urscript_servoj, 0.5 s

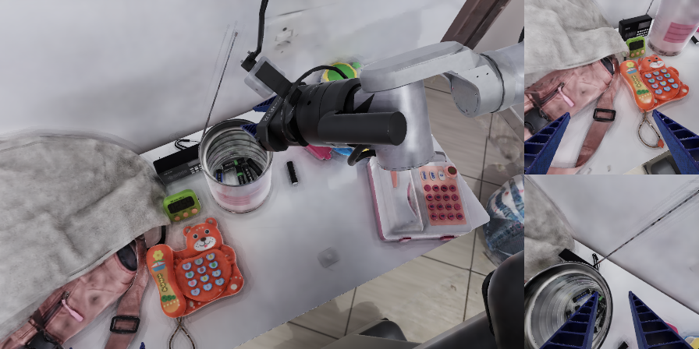R joints -116 -48 85 -103 -68 50 -27, 497 78 176, 63 44 -64, 58 -81 0, 41. L joints 66 50 68 -129 125 51 136, 245 423 142, 76 -29 -58, -35 -94 1, 103. Camera 186 199 746, 33 -15 -93, -42 -91 0
servoj([-2.0206, -0.8334, 1.4758, -1.7975, -1.1908, 0.8811, -0.4665]) # right
rq_move(155) # right
servoj([1.1450, 0.8743, 1.1935, -2.2561, 2.1858, 0.8949, 2.3713]) # left
rq_move(0) # left

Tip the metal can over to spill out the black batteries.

servoj([-1.9642, -0.8169, 1.4572, -1.8115, -1.1299, 0.8953, -0.4466]) # right
rq_move(157) # right
